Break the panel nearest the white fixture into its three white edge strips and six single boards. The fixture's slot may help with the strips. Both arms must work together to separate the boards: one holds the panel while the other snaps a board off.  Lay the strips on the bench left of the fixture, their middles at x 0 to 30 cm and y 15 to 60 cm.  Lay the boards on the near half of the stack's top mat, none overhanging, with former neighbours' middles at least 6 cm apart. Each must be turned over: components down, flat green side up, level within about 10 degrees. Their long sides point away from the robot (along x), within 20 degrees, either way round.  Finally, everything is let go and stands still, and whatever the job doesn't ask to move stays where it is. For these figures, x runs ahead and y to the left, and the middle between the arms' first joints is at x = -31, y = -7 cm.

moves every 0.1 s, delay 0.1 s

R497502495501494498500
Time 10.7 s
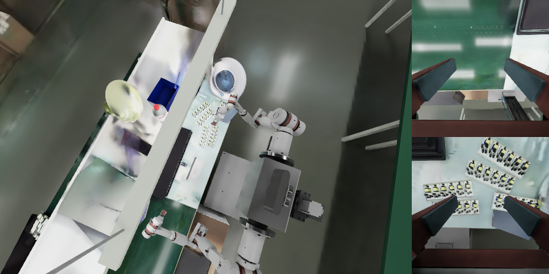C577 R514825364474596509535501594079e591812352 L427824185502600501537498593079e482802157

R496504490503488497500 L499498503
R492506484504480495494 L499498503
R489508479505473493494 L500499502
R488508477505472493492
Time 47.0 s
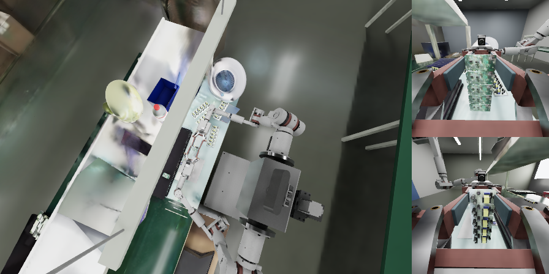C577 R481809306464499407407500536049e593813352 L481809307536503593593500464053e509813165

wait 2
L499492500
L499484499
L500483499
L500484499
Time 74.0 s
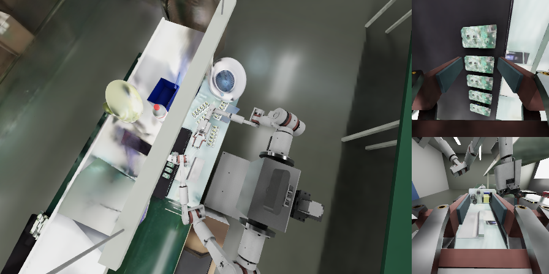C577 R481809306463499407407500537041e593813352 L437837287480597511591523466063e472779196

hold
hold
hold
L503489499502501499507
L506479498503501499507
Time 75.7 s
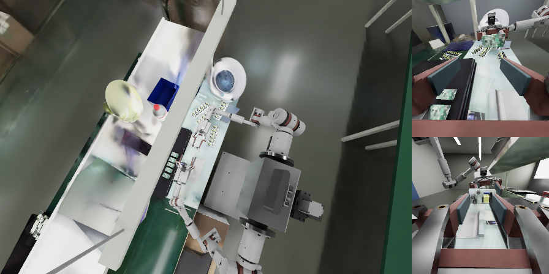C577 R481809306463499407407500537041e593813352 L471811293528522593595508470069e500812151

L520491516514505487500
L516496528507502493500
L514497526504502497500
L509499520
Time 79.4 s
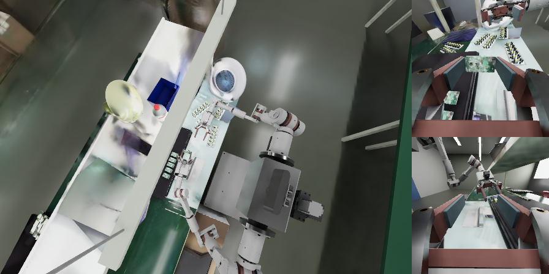C577 R487809320463499407407500537059e595811359 L463820301510555583595520475053e491806162

L476515506473496515490e474474550
L477514509471496511490
L476513511470496509490
L476513512470496508490
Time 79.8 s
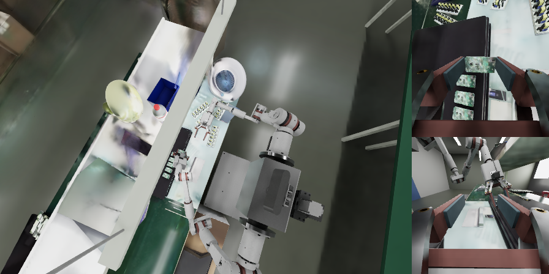C577 R487809320463499407407500537059e595811359 L452828303493586550592525471053e481792184

L478514511474496507490
L481515510477496506490
L489515508487498503490
L497511507
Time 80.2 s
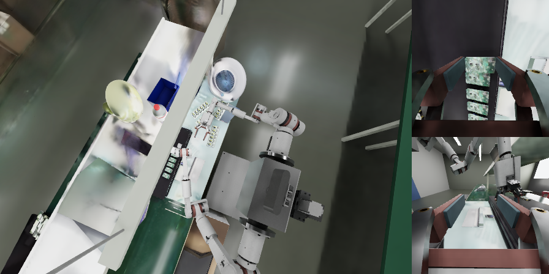C577 R487809320463499407407500537059e595811359 L445834307484597520592522467053e477775206

L499508501
L500502500
hold
hold
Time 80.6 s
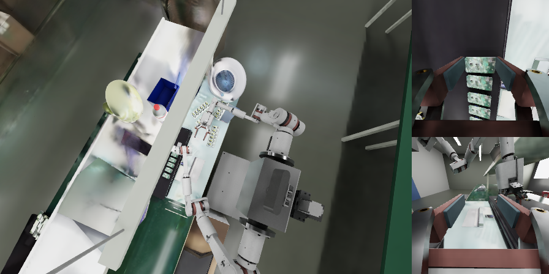C577 R487809320463499407407500537059e595811359 L444836307484597519592522467053e478774208

L500501500500500500514
L500501500500500500512
L500501499500500500510
hold
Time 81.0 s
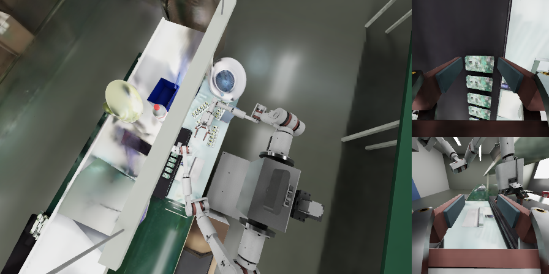C577 R487809320463499407407500537059e595811359 L444837307484597519592522467063e478774208

hold
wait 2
L501491498500500500506
L503483496500500500506
L508477488500500500505
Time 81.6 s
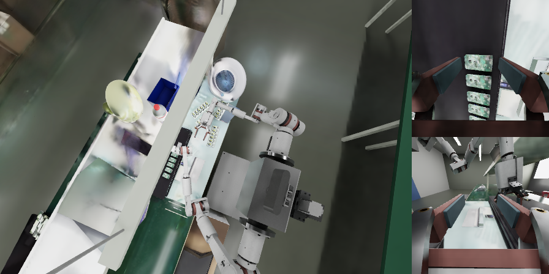C577 R487809320464499407407500536059e595811359 L445834306484597519592522467067e477774207

L513472481
L511478484
L509485488
L505492494
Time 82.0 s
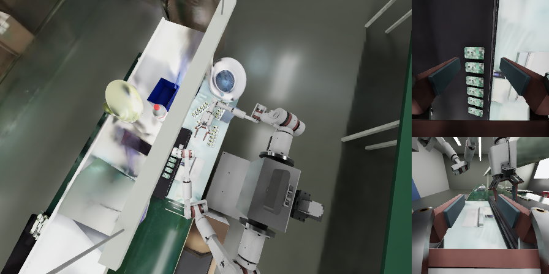C577 R487809320464499407407500536059e595811359 L450823299484597519592522468068e476776204

L501498499
hold
hold
hold
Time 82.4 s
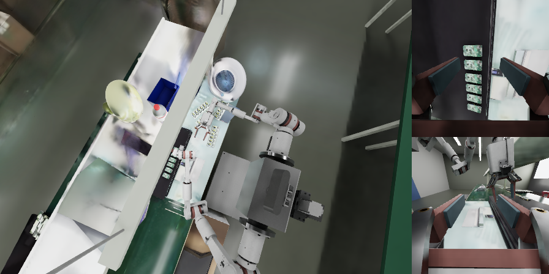C577 R487809320464499407407500536059e595811359 L450823299484597519592522468068e476776203

hold
hold
hold
hold
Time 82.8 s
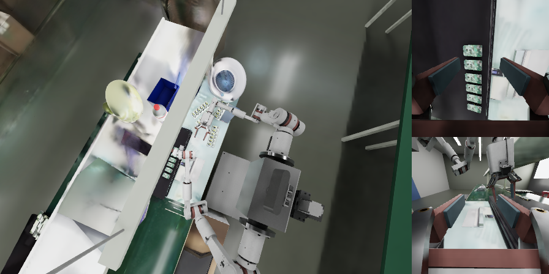C577 R487809320464499407407500536059e595811359 L450823299484597519592522468068e476776203

hold
hold
hold
hold
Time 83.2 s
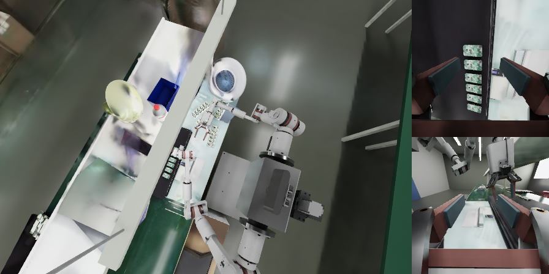C577 R487809320464499407407500536059e595811359 L450823299484597519592522468068e476776203

hold
hold
hold
hold
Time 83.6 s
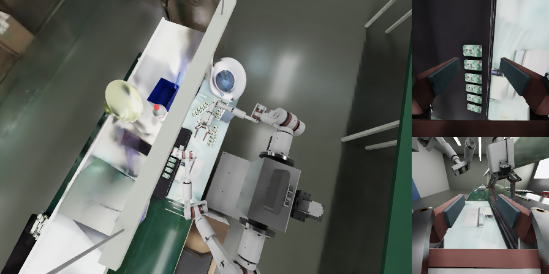C577 R487809320464499407407500536059e595811359 L450823299484597519592522468068e476776203

done
